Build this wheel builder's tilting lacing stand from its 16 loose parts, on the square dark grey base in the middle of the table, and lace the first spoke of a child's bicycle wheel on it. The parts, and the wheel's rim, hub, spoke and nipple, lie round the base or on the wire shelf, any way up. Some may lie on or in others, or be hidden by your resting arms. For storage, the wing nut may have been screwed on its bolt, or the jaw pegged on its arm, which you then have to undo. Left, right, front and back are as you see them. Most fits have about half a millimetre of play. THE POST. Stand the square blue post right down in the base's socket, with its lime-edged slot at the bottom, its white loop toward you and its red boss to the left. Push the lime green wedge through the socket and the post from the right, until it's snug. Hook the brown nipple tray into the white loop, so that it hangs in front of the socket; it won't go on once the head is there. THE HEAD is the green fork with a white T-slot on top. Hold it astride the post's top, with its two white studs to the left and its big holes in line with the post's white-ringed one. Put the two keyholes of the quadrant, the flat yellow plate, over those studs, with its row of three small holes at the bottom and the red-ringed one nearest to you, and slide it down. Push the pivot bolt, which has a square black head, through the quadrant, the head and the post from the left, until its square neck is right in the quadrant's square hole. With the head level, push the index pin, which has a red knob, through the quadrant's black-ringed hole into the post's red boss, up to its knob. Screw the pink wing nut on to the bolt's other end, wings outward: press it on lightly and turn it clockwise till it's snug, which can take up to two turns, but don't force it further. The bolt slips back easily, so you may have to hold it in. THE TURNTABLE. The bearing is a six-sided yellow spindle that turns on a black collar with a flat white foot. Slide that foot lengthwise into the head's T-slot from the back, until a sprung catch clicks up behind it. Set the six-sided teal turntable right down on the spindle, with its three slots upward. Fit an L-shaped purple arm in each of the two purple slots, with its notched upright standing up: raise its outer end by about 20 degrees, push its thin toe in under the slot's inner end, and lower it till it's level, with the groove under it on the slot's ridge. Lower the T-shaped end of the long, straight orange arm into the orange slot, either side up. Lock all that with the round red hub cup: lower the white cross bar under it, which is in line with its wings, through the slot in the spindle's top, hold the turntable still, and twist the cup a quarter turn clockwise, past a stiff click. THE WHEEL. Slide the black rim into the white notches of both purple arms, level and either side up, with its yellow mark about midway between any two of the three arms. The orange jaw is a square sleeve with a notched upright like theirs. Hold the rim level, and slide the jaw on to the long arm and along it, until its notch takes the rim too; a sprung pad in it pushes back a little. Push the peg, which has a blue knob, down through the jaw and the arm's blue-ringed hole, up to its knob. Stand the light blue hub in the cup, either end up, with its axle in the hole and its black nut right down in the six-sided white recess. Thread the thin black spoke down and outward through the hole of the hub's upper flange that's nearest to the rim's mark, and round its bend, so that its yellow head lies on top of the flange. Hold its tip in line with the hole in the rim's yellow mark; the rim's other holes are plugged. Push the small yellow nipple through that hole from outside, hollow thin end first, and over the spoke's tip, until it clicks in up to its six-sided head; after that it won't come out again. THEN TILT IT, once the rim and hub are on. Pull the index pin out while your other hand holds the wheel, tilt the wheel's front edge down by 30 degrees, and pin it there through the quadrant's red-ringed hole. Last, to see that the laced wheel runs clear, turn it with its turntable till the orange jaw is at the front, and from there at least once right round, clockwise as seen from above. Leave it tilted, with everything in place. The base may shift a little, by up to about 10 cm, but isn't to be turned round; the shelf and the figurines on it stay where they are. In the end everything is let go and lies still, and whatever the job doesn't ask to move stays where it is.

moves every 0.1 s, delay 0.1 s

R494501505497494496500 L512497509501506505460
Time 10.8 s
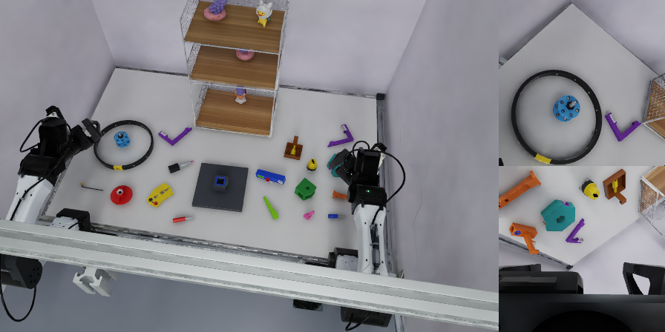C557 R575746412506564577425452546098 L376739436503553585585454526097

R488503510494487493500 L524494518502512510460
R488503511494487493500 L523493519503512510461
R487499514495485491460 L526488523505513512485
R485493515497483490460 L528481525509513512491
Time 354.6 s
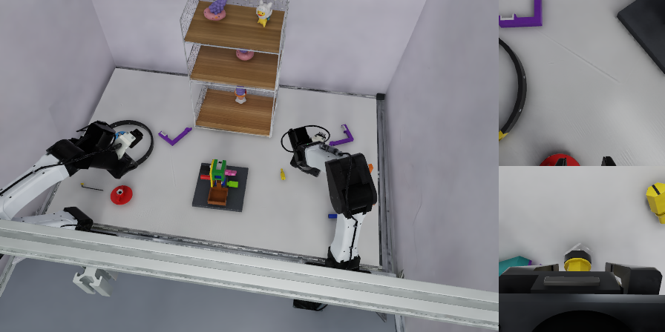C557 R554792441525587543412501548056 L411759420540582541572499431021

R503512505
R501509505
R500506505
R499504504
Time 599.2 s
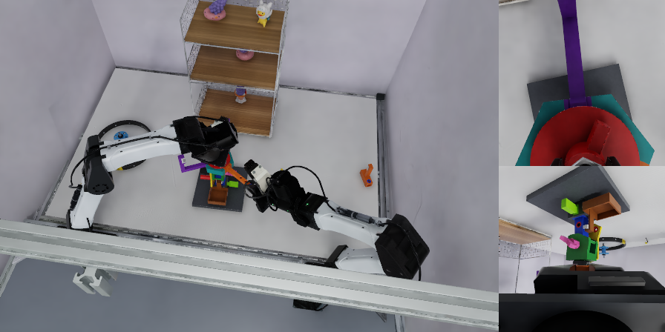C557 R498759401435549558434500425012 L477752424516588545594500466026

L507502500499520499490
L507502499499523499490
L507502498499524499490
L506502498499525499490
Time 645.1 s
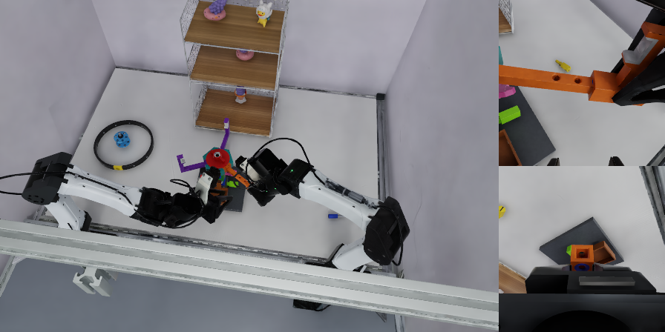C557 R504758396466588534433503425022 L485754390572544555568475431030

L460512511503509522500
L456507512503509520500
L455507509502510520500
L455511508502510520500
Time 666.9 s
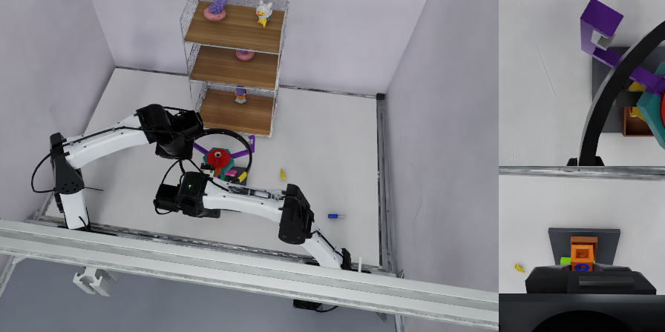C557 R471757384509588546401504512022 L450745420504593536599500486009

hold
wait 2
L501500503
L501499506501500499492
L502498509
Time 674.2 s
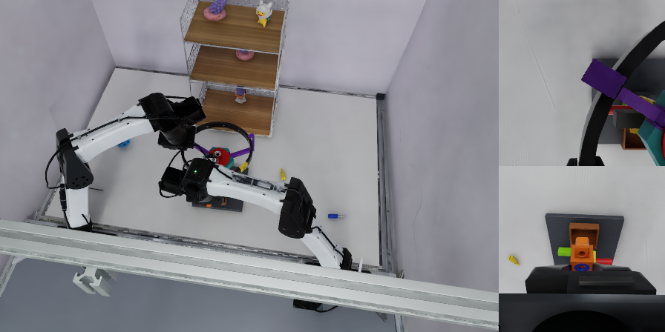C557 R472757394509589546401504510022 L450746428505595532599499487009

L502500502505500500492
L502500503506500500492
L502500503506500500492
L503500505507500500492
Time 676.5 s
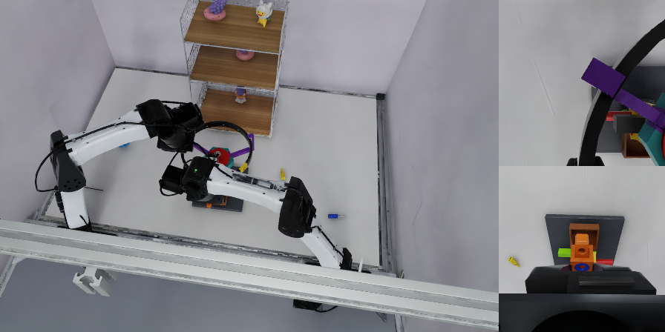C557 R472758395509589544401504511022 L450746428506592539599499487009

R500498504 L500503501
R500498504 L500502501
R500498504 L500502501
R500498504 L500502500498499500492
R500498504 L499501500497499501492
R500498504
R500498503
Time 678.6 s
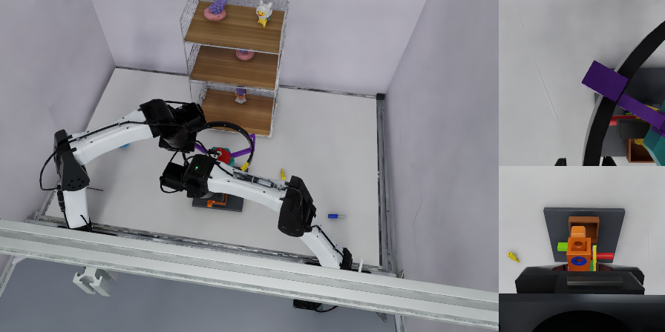C557 R473757398509588547401504512034 L451747429504592539599502485022

R499503491497499500500 L500497497498499498500
R499503491497499500500 L500496498
R499503492497499500500 L500496499
R499503492497499500500 L500495500
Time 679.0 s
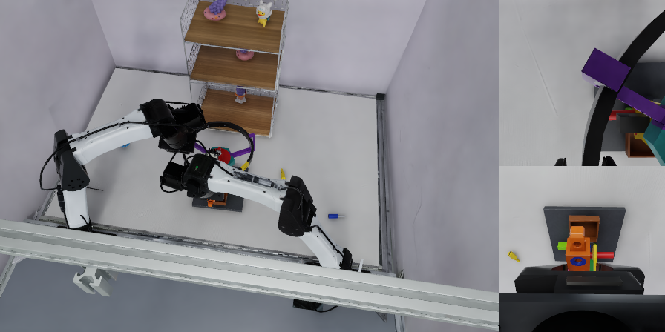C557 R473757397509588547401504512034 L450747428504593537599501486022

R499503492497499500500 L501495501
R500503493497499500500 L500496501
R500503494497499500500 L500497501
R501503495
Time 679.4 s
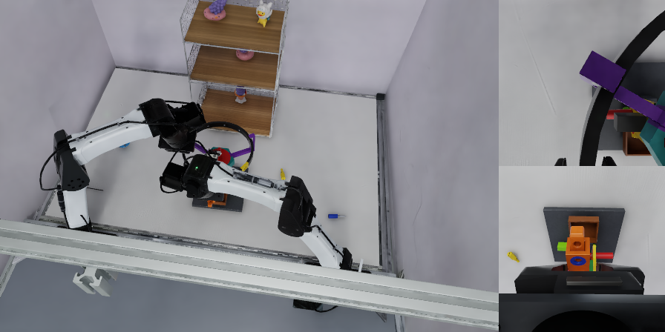C557 R473757397509588547401504512034 L451747428505593537599500486022

R500501496
R500500497
R500499498
hold
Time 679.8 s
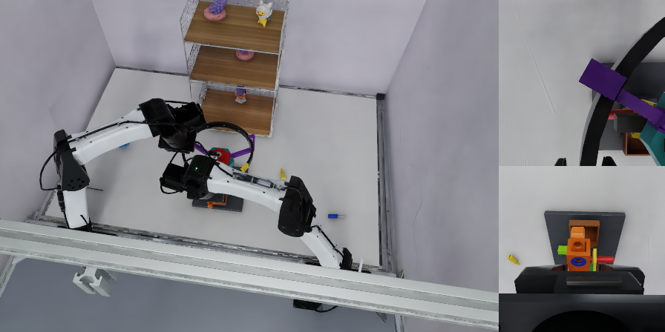C557 R473758396509589545401504511034 L451747428505593537599500486022

hold
hold
hold
hold
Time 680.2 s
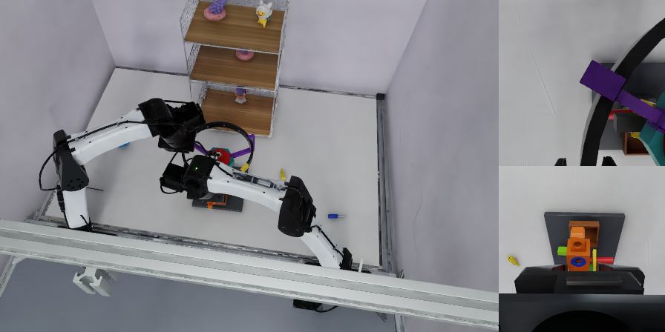C557 R473758396509589545401504511034 L451746428505593537599500486022

hold
hold
hold
hold
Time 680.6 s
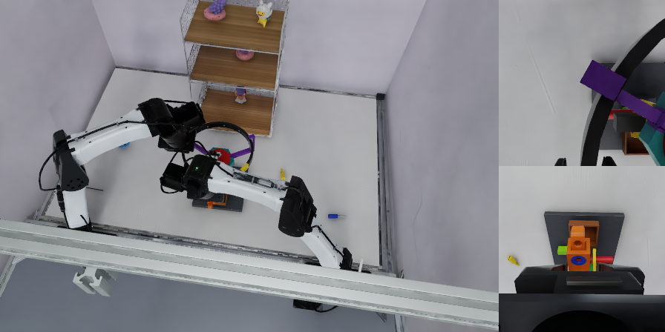C557 R473758396508589545401503511034 L451746428506593537599500486022

hold
R501488492499499499500
R502475484498498498500
R502467479498497498500
R496467477497492501500
R494479478495489501500
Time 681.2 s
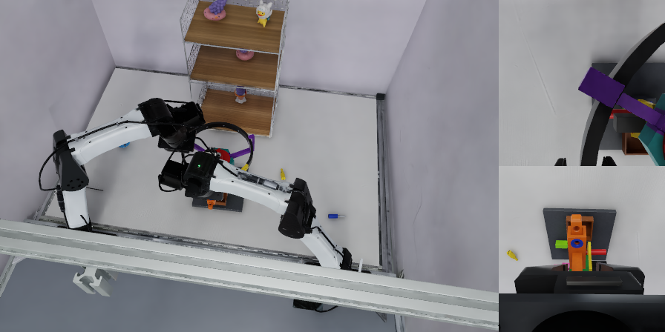C557 R471747392502589546400498507034 L451746428506593537599500486022

R493485479493485501500
R490482480492481503500
R489477478492477504500
R489471476493474506500
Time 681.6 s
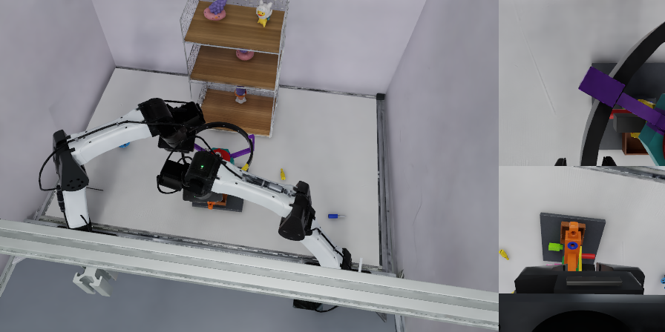C557 R469744387496591541400497496034 L451746428506593537599500486022

R489468474494472507500
R490468473495472507500
R491468476496471507500
R492470477497470506500
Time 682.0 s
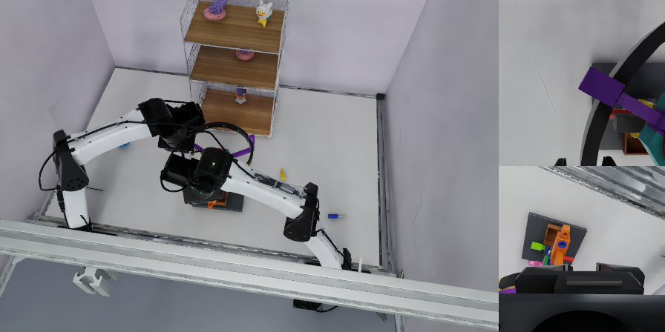C557 R467735381481592534404491472034 L451746428506593537599500486022

R500475488500470502500
R508478498504470499500
R519487512506475494500
R527495523507480491500
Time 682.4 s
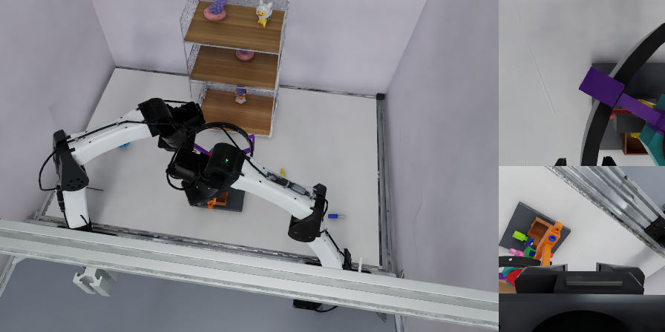C557 R467728377471592528416489447034 L451746428505593537599500486022

R531505531507484488500
R532511532506486486500 L498501500
R531512531506486486500 L497501499500500501500
R530511531506487486500 L495501498499499502500
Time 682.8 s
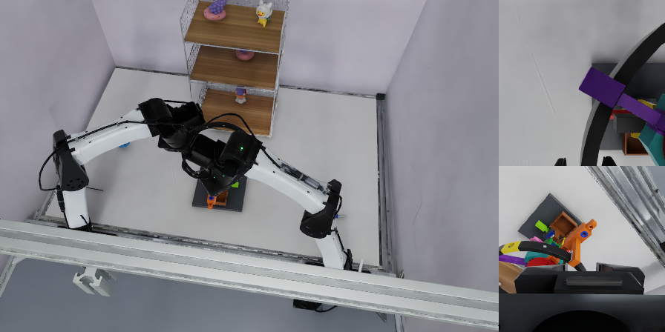C557 R478728385478593529423502436034 L450746428505593537599500486022

R532510530506487486500 L498489493500501500500
R533508530506487487500 L500479487500503499500
R534509529505487486500 L501470483500504498500
R536509527504487486500 L508465478502508494500
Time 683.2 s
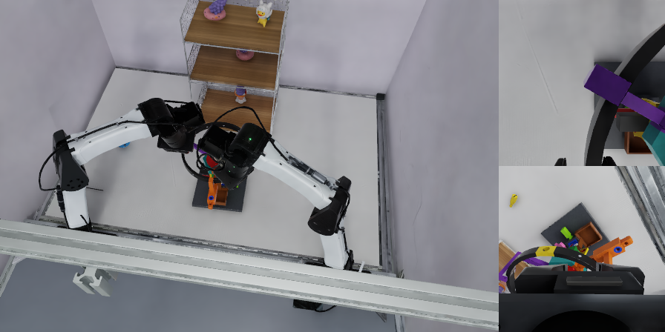C557 R490731392488595530432514428034 L450745427505593537599500486022

R537509526503487486500 L513467473502512492500
R537510523503487486500 L515472471502515491500
R538510521502487486500 L518476472503517489500
R538511520501486486500 L521480473503518488500
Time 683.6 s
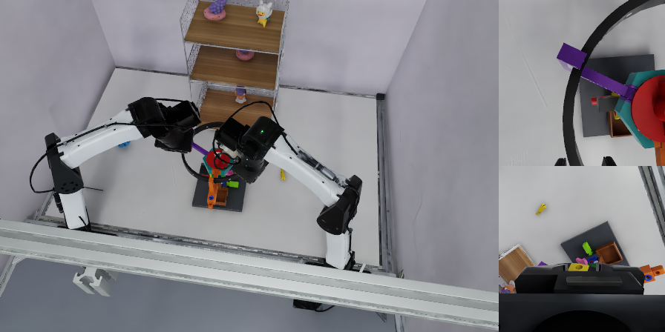C557 R504734399499595530444524421034 L453735421517590540597493476022

R537510519500487486500 L523486474503518487500
R538512517499487486500 L523492473502518488500
R539512514498486485500 L524497472502519488500
R538512512497486486500 L523498472502518489500
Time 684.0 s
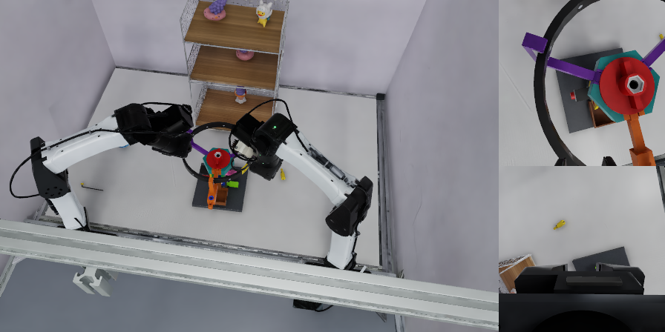C557 R516737402508596528455529416034 L456732416529587540592485464022

R540511510496486486500 L522498470502519488500
R541512508495486486500 L521497470503519487500
R539513506494487487500 L519498471503518488500
R539514504493486487500 L518497470503519487500
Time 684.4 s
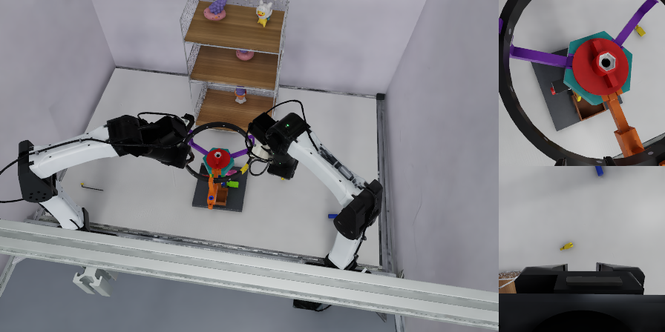C557 R529740403517595525468529410034 L458734409541583538585480451022

R540514503492485487500 L518497468503520486500
R535513503493487488500 L517499471503518487500
R535518503493487490500 L517498469504519486500
R534523504492486491500 L518497467504520485500
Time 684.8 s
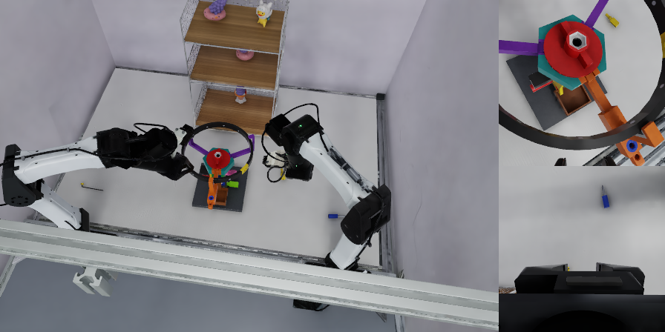C557 R541744402525595520482525405034 L459735402553578534575475439022

R529524505493488493500 L516498470504518487500
R522529509494490496500 L515499470504518487500
R515536511496491499500 L516500471504517486500
R513543512496493500500 L514505469504518486500
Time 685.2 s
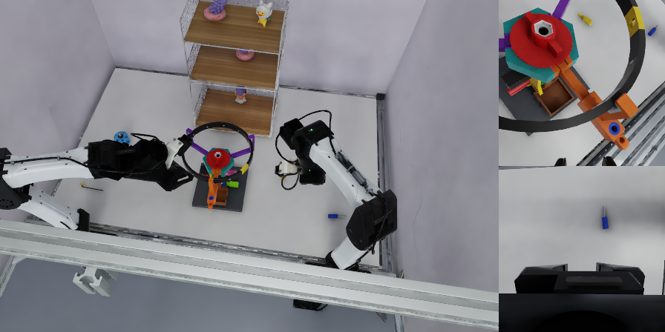C557 R551751401529594516492519402034 L459737395564571529564471429022

R513545509495494501500 L510511469503518487500
R511544507495494502500 L507513469503517488500
R511545503495494503500 L504517469503517489500
R506532503496495503500 L507509474502514491500
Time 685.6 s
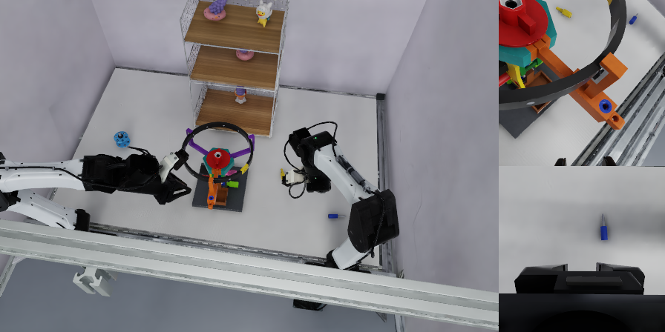C557 R558766401530595511497512401034 L457745387573565523552470420022

R507531501497496504500 L509502481501510494500
R508533499496496504500 L510495488500507496500
R512540493494497504500 L508498489499505498500
R509532495495497503500 L507500490499505499500
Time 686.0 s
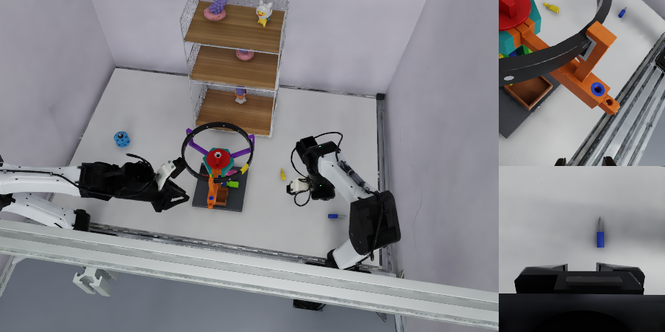C557 R561774399529595509499509400034 L456747385575562521548469418022

R505527497496497503500 L507500490499505499500
R503523499497498503500 L507500490499505499500
R504523496497499503500 L507499490499505499500
R504522495496500503500 L507500490499505499500
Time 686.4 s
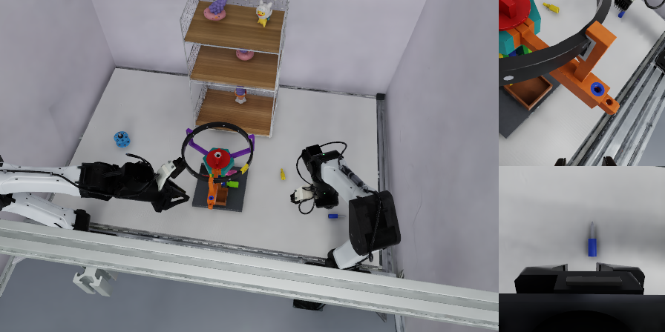C557 R564782397528596506501505400034 L456747385575562521548469418022

R503519496497500502500 L506500491499505499500
R502515498497500502500 L505500494499504499500
R501514498497500502500 L504500497
R502513497497500502500 L502500498
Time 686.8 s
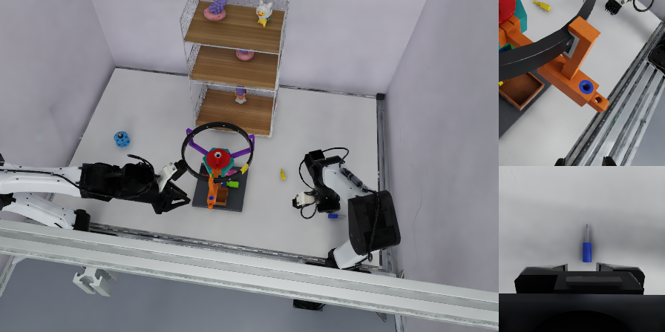C557 R566786395528596504502504400034 L458747383577562517544468416022

R502514496496500502500
R502514495496500502500
R501512497496500502500
R500510498496500502500
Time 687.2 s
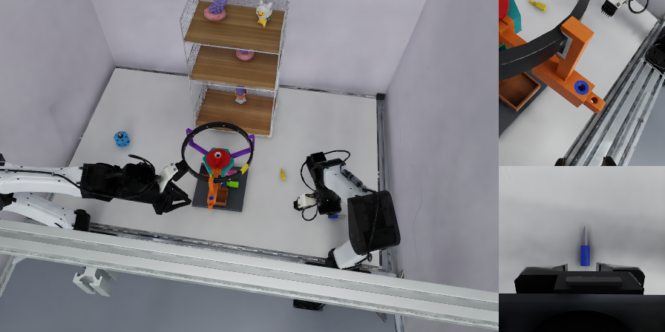C557 R567788395528596504502504400034 L458747383577562516543468416022

R499507498496500502500
R499507498496501502500
R499507497496501502500
R499507497496501502500
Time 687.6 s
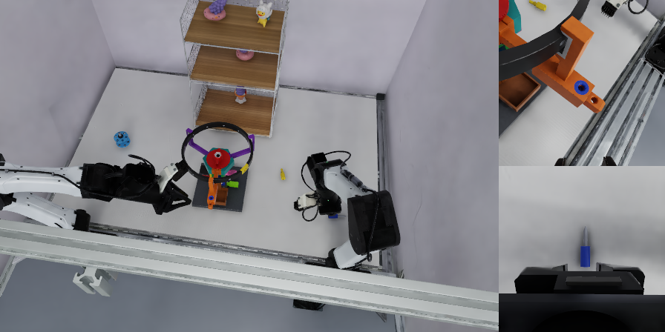C557 R567789395528596504502504400034 L458747383577562516543468416022

R499506498496500501500
R499505498
R499503499
hold
